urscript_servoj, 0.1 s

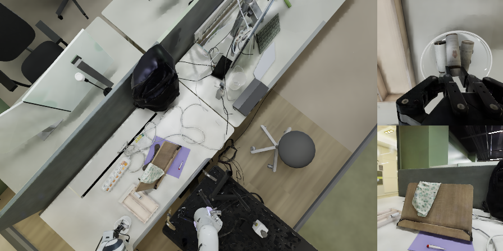R joints 39 37 8 -109 -17 148 63, 444 456 73, 8 -2 -100, 7 100 -2, 22. Camera 484 -412 1295, 4 -5 -100, -77 -64 0
servoj([0.6760, 0.6495, 0.1434, -1.8999, -0.2974, 2.5800, 1.0992])
rq_move(191)

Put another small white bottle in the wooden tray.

servoj([0.5091, 0.7206, 0.2893, -1.6746, -0.0980, 2.2627, 0.8310])
rq_move(254)
